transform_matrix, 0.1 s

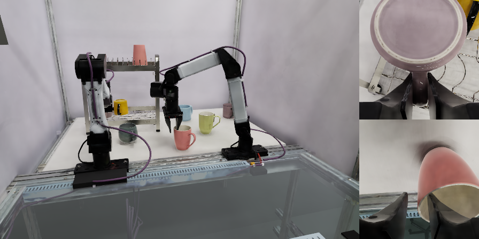R 133 -5 95, 16 -3 -99, -7 -100 2, 28. L 425 323 130, 94 14 -31, 14 -99 -1, 16. Camera -824 188 469, 92 -22 -31, -23 -97 0
right matrix: 0.984 -0.067 0.162 0.133 -0.063 -0.997 -0.032 -0.005 0.164 0.022 -0.986 0.095; gripper: 0.028
left matrix: 0.310 0.144 0.940 0.425 0.033 -0.989 0.141 0.323 0.950 -0.013 -0.312 0.130; gripper: 0.016

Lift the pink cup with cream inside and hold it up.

right matrix: 0.985 -0.067 0.159 0.135 -0.061 -0.997 -0.046 -0.005 0.162 0.036 -0.986 0.091
left matrix: 0.311 0.127 0.942 0.437 0.038 -0.992 0.121 0.321 0.950 -0.002 -0.313 0.136; gripper: 0.000
